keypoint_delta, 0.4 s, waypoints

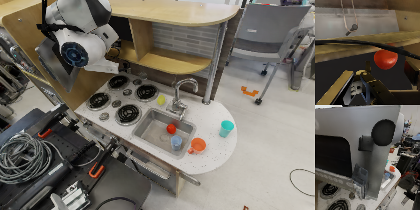R -248 327 687, -3 36 93, -98 -19 4, 57. Camera 602, -7 76 65, 100 9 0

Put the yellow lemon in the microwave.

R524462389519548466503561475
